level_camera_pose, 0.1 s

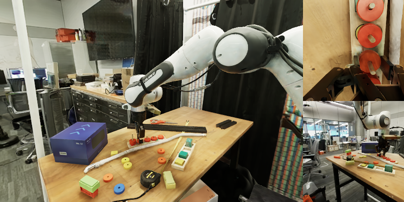R -74 402 730, 0 100 -1, 29 -1 -96, 35. Camera 432, -1 25 97, 100 3 0
R482601432500600499529499404035

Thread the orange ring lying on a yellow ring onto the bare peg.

R480602434499600500529500404000
